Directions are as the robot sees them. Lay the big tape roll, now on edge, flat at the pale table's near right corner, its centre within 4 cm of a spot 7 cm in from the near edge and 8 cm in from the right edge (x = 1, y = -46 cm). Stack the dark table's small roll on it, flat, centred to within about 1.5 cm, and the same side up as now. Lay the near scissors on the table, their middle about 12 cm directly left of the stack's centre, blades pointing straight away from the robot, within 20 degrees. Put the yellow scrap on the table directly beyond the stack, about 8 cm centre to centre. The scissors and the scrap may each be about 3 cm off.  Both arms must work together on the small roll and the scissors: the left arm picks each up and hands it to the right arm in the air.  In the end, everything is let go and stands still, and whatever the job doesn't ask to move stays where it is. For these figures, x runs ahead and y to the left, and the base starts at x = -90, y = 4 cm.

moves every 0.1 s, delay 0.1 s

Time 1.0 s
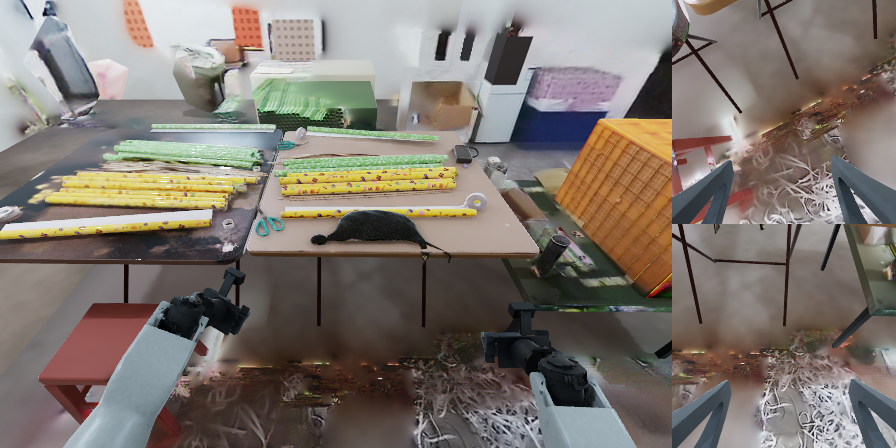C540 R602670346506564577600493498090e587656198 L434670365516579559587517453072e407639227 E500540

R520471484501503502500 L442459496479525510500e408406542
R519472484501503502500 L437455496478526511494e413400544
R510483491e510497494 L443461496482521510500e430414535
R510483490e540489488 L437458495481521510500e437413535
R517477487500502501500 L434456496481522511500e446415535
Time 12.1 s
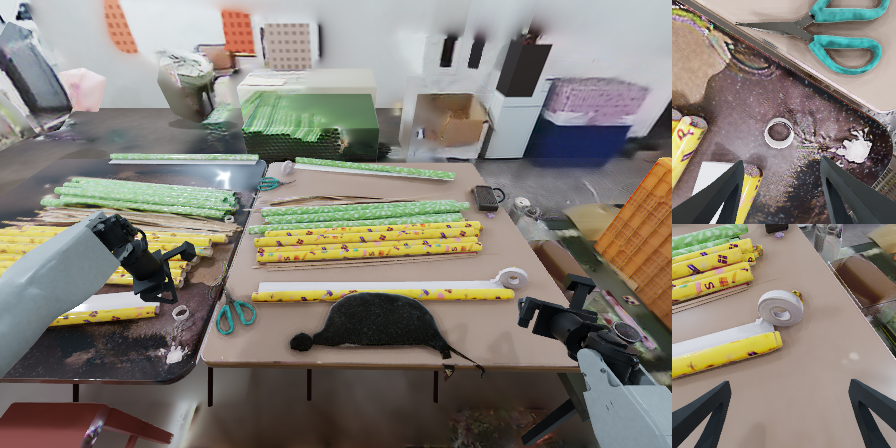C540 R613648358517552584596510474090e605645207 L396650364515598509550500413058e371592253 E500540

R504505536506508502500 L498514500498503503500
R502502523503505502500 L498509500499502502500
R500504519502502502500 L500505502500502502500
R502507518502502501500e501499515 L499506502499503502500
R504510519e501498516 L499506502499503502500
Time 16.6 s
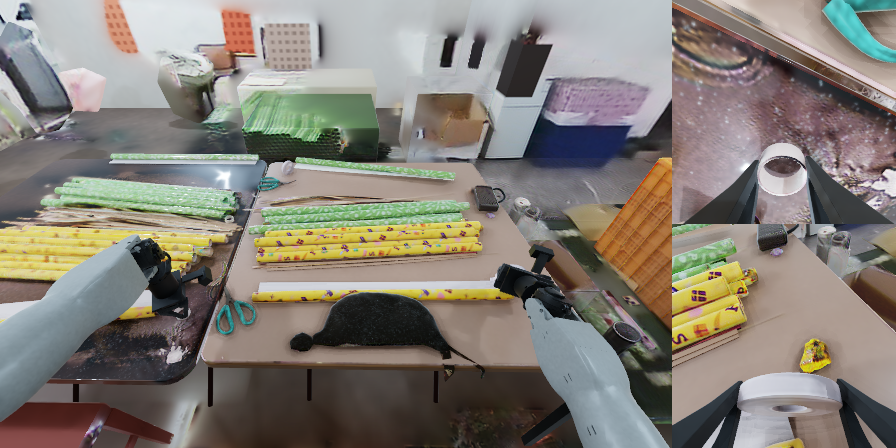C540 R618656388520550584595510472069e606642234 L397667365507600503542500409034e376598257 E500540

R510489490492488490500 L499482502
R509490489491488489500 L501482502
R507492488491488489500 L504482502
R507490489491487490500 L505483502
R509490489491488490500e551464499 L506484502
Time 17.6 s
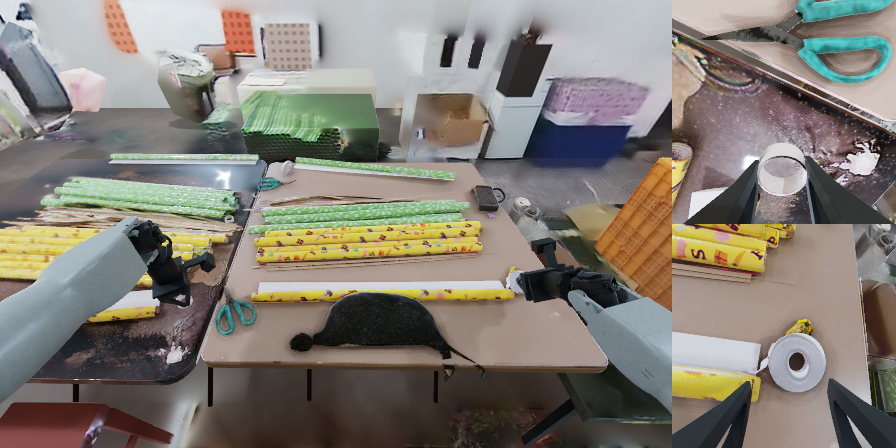C540 R622650378505569572597478514056e640620233 L402655365508600503542500409034e374595258 E500540

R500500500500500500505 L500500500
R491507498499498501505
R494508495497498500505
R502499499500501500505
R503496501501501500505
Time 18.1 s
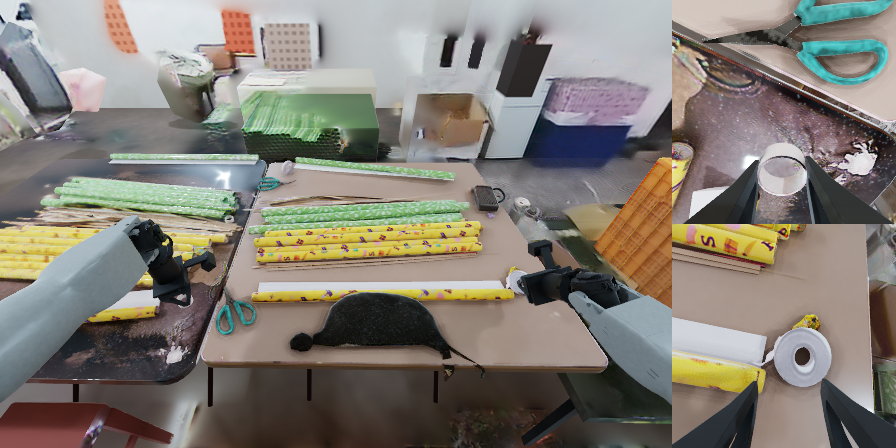C540 R621651377505570571597478515045e643617233 L402655365508600504542500409034e374595258 E500540

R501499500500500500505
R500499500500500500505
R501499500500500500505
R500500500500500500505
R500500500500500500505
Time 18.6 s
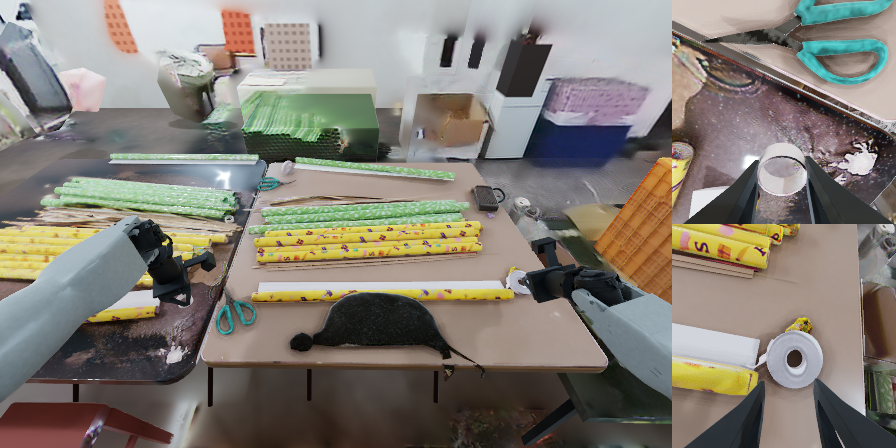C540 R622650378505569572597478514036e643617233 L402655365508600504542500409034e374595258 E500540

R500500500500500500505
R500500500500500500505
R500500500500500500505
R500500500500500500505
R500500500500500500505
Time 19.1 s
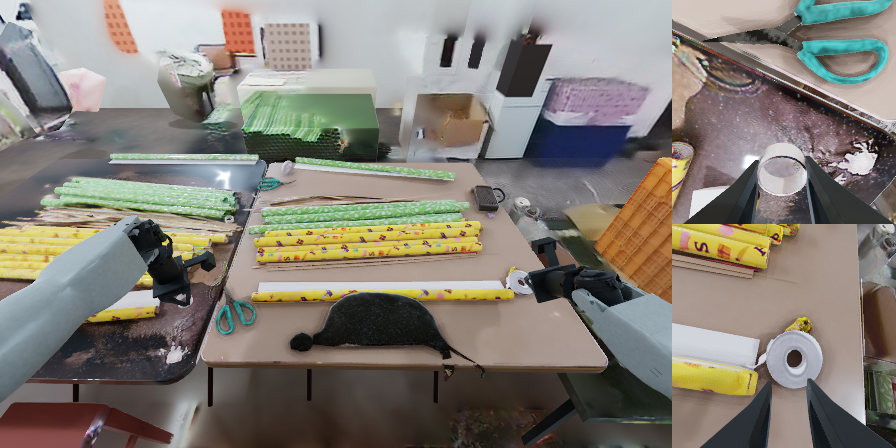C540 R622650378505569572597478514024e643617233 L402655365507600504542500409034e374595258 E500540

R500500500500500500505
R500500500500500500505
R500499500500500500505
R500500500500500500505
R500500500500500500505
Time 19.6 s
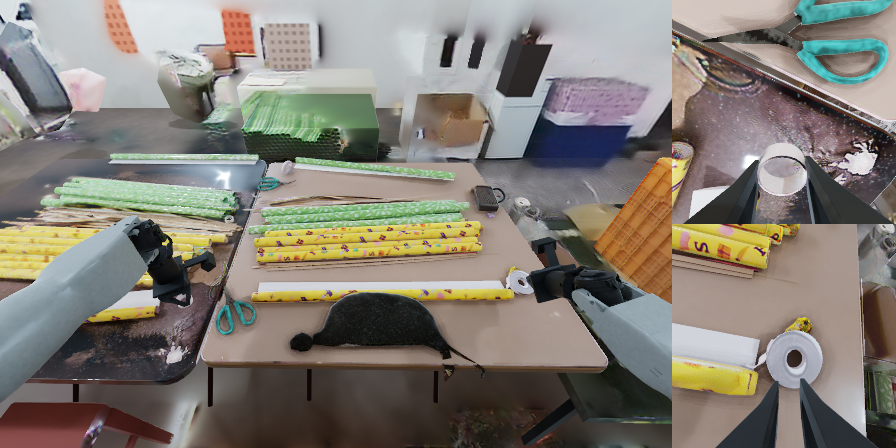C540 R622650378505569572597478514014e643617233 L402655365507600504542500409034e374595257 E500540

R500500500500500500505
R500500500500500500505
R500500500500500500505
R500500500500500500505
R500500500500500500505
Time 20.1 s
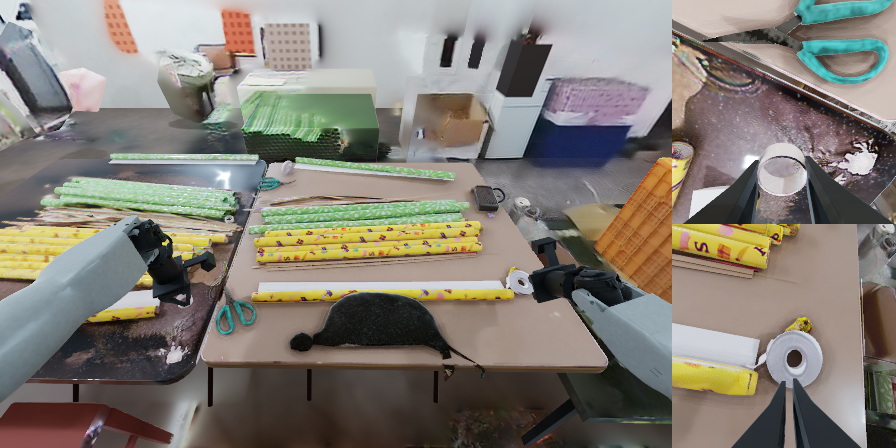C540 R622650378505569572597478514004e643617233 L402655365507600504542500409034e374595257 E500540

R500500500500500500505
R500500500500500500505
hold
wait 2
R501501501498504503514
R502503502496507506511
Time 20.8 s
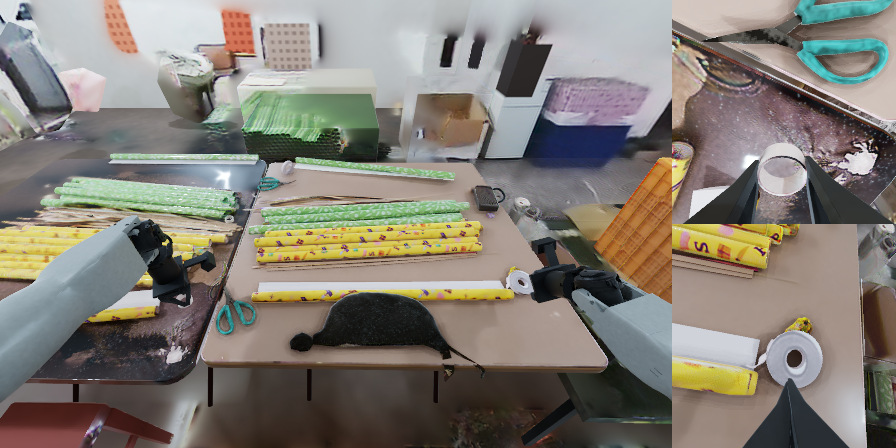C540 R622650377506570571597479513004e642617234 L402655365507600504542500409034e374595257 E500540

R500506504495510509523e489508510
R500506505495512511516e489507512
R503503505495512511525
R503503506495512511518
R499507505494512511525
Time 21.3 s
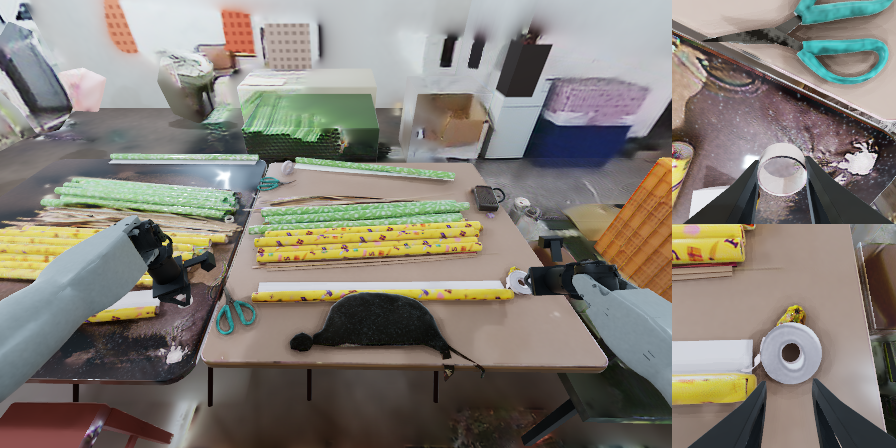C540 R626652379507577563600497492043e637621238 L402655365507600504542500409034e374595257 E500540

R498507505494512511518e495499514
R500502504497507506509
R503499505498507506518
R503503504496510508517e495500511
R498505503497507507509e503493509
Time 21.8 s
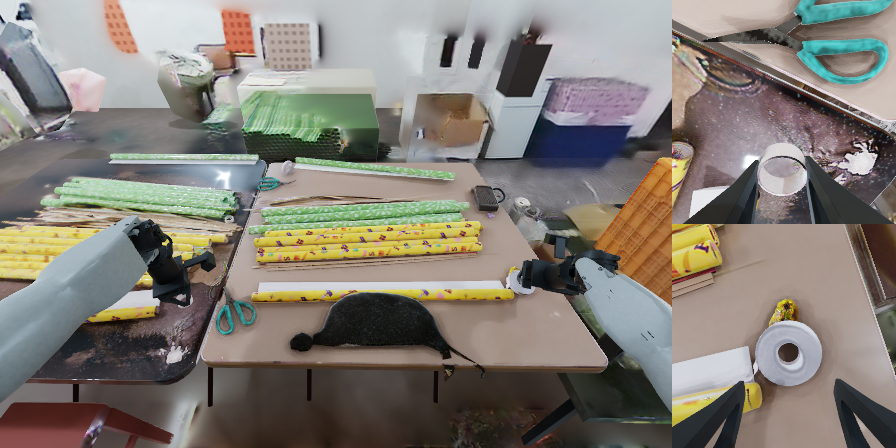C540 R626655380506584555596511474075e633623243 L402655365507600504542500409034e374595257 E500540

R500502504497506506515
R507500504496510507515
R505499505498507505508e499497508
R494501503e505494504
R498500500
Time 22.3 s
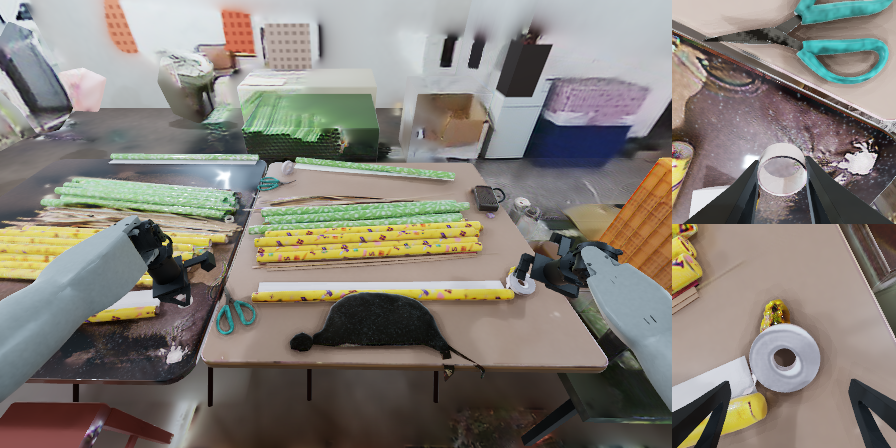C540 R626657382503586551592518464090e632622247 L402655365507600504542500409034e374595257 E500540

R505497500
R503498500
hold
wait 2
R502506504499500500500
R504512509498500499500
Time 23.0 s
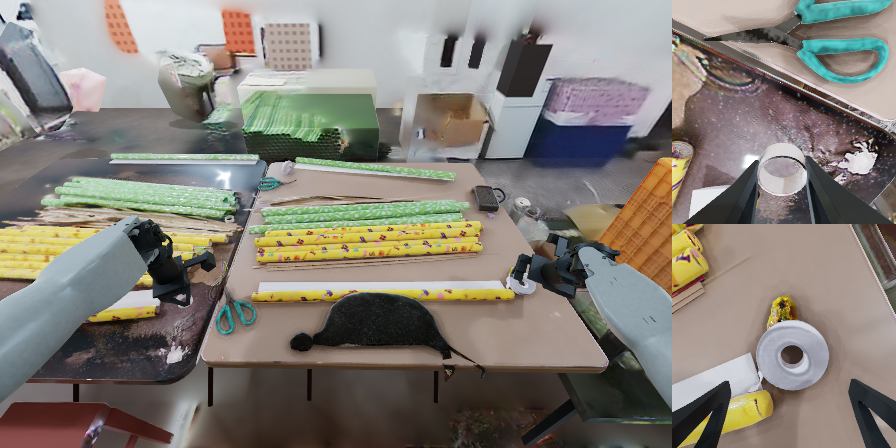C540 R626657382503586550592517464090e633621248 L402655365507600504542500409034e374595257 E500540

R504513511e508486513
R498512511499499501500e511483512
R503508509
R511504511
R505504509e509486509
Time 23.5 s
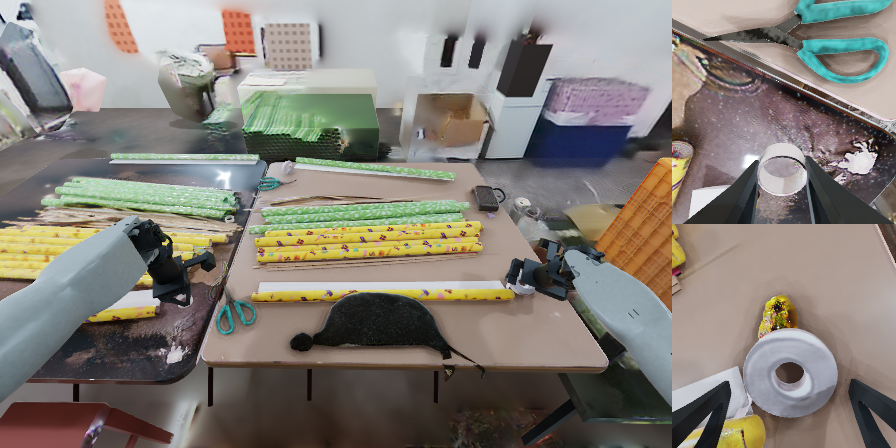C540 R627665385503588548592516465090e635617251 L402655365507600504542500409034e374595257 E500540

R500506506e511484508
R502501503500500500493
R506494504501501500493
R501498501500501500486
R499500500500500500486
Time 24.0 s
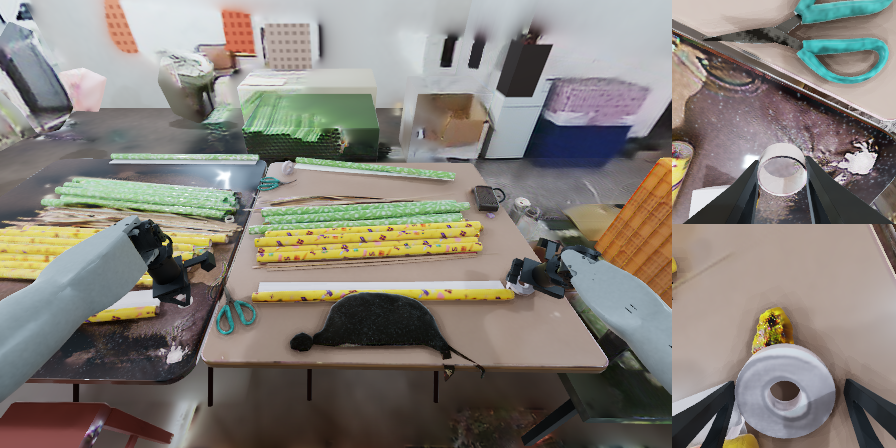C540 R628667387504588548592515465080e638613254 L402655365507600504542500409034e374595257 E500540

R498500501500500500486
R499500501500500500486
R499499501500500501493
R500499501500500500493
R499492500500500500493
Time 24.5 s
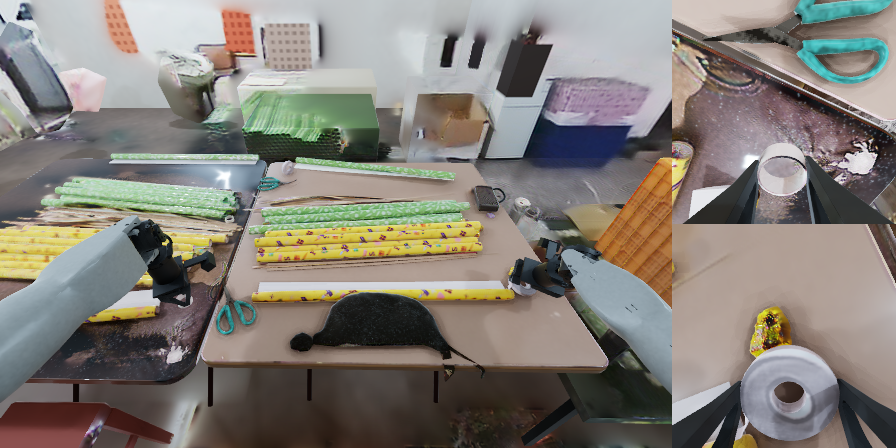C540 R628667387504588548592515464069e638612254 L402655365507600504542500409034e374595257 E500540

R500483500
R501476498498499500490e515481502
R504471496496498499490e520474504
R512467493493497497490
R514468491491496497490
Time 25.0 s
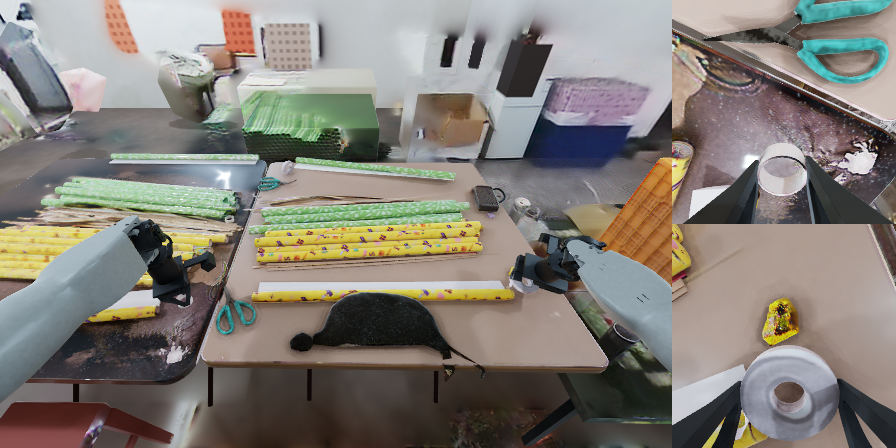C540 R628658384504591541593512465069e642607255 L402655365507600504542500409034e374595257 E500540

R506482495495497498490e510482505
R501494500e507488502
hold
hold
hold
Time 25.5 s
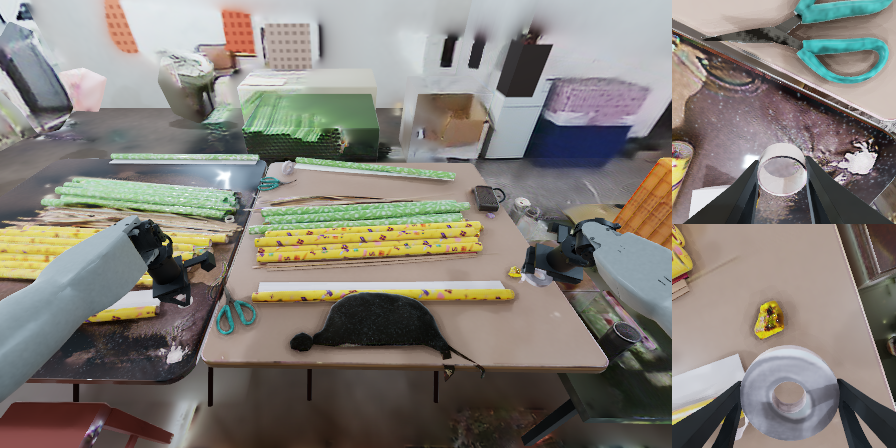C540 R630653383505593537594508467069e646601256 L402655365507600504542500409034e374595257 E500540

hold
R501502490498500500490 L511497500502499495500
R502504481496499500490 L521495501505497491500
R505506472495498499490e521481484 L532495499507497486500
R508507467495498498490e525474482 L535496498508497485500
R512502466495498497490 L538498496508496485500
R512497470496499498490 L538499495508496485500
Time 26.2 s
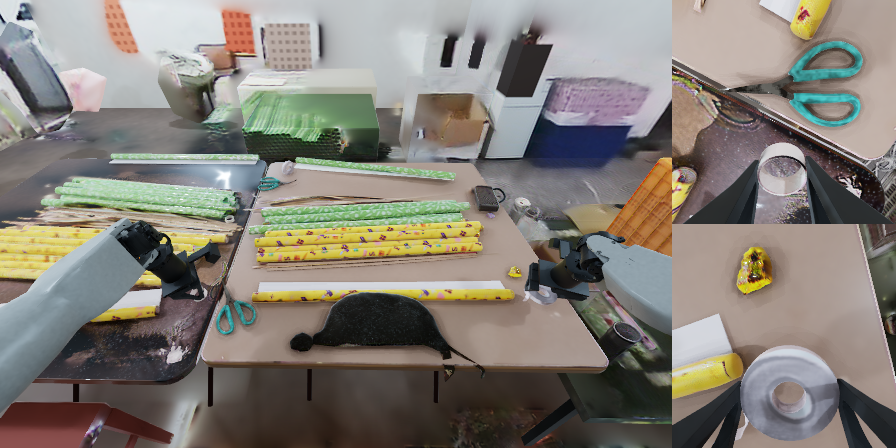C540 R629657371504595530595506470069e652596250 L413649367525595518547504412034e374599252 E500540

R509502468495499498490 L541499495507497484500
R506508465494498499490e519473484 L542500495507497484500
R507510465494497498490e519470485 L541499497508497484500
R510504468494498498490 L541499496508497484500
R511500479 L542500496508497484500
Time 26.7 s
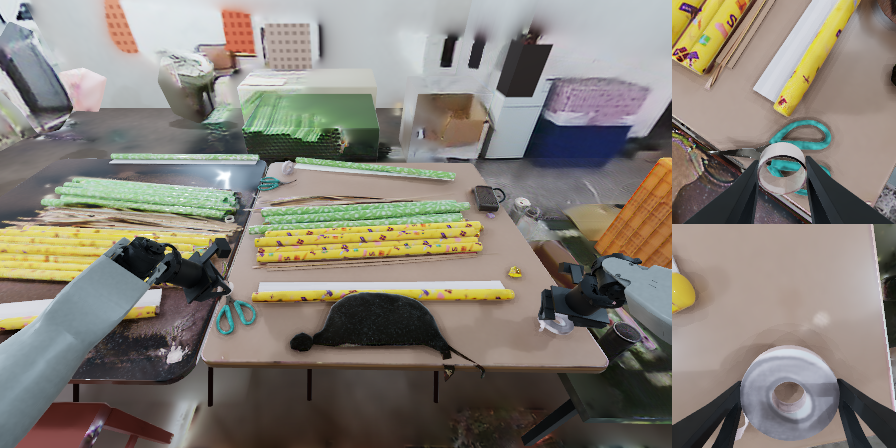C540 R632662352505598518596501473069e660586242 L433645368548579537556505417034e379611243 E500540

R508508482 L543499496508497483500
R503520483e506490493 L543499496504499487500
R502524486e503493498 L542499496501501492500
R502513497 L540494500500502495500
R502502507 L539490503501502495500
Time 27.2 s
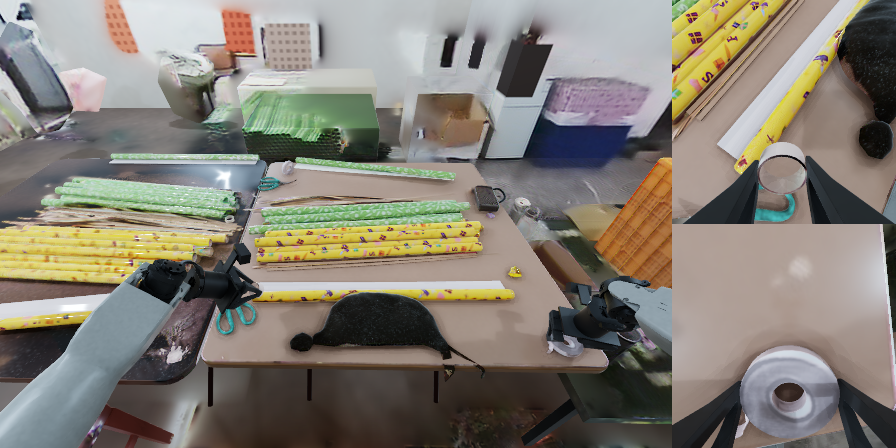C540 R634668346505598518596500473069e663582238 L452645366561567542557500418034e389623240 E500540

R501503503501500499522 L538489504501501495500
R498502501500499500522 L539491502500501495500
R499491500500500500516 L541494501500502495500
R499480500e505484501 L540493501500502495500e516507512
R496472501504494497500e509477496 L539492502500502495500e515506512
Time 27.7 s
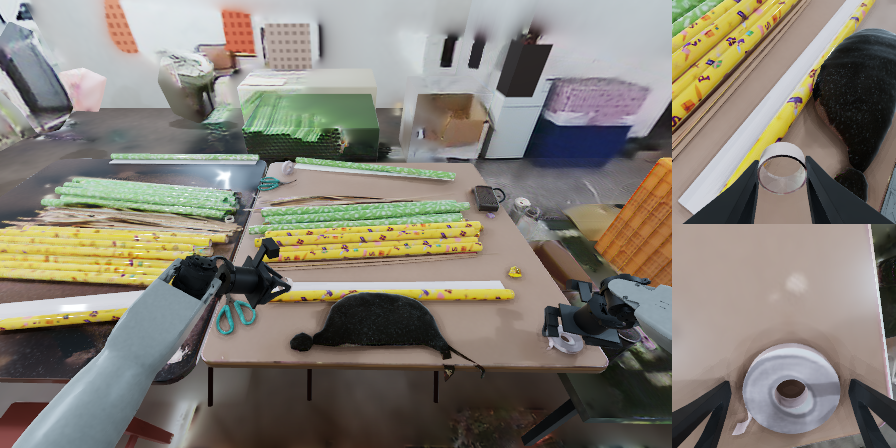C540 R634668346505598518596500473090e663581238 L468642367565563542556497417034e397628244 E500540

R499461506510488494500 L538491502500502495500
R493465505513486493500 L537491504501502496500
R489473502512487493500 L539491502501502495500
R480483499510487493500 L539492502500502495500
R474490497510487494500 L539493502500502495500
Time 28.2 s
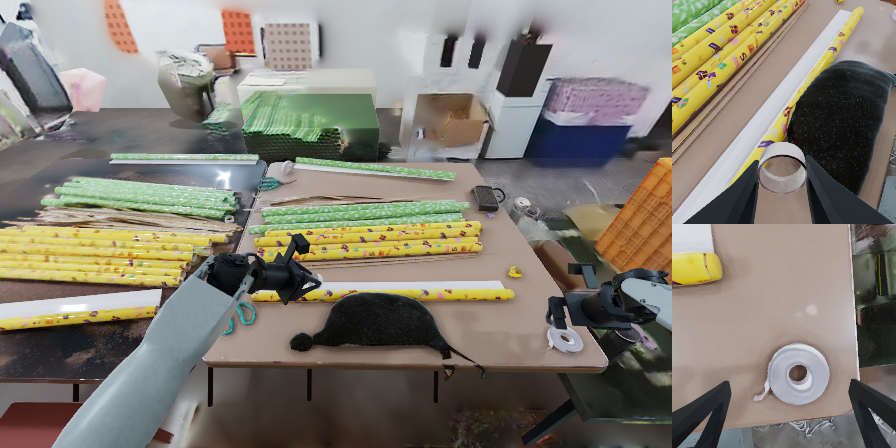C540 R630652349510592537599492492090e667572234 L486639368571558540553494415034e405631249 E500540

R472491497510486494493 L540493502500502496500
R473491496510486494493 L538492503500501496500e518504513
R475489498511487493494 L538493502500502495500e517503513
R474489498511487493500 L537492502499502495500
R472490498510487494500 L536493503500501496500
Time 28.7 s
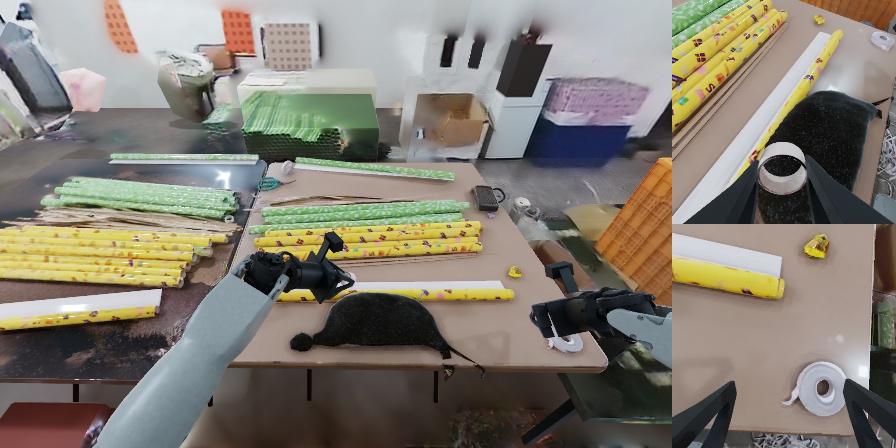C540 R615646350509580559596478516080e668571232 L507637368576554537549490414034e416635255 E500540

R473490498510487494500 L539492503500502495500
R474490499510486494495 L540493501500502495500
R473490498510486494495 L539494502500502495500
R474490498510487494494 L539493502500502495500e520500513
R472490498510487494500 L538493502499502496500e519499514
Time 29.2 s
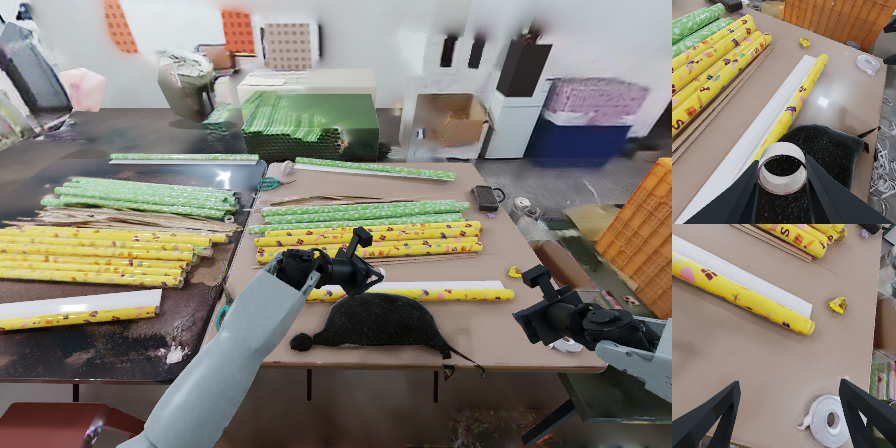C540 R601640350501567574587462533073e668571231 L526634368581548535546486412034e428637259 E500540

R472490498510487493500 L537491502500502496500
R471490499511486494500 L537490504500501495500
R470490499510486495495 L538492503500501495500
R472490499510487494495 L540494501500502495500
R471489499511487494495 L538494501500502496500e522498511
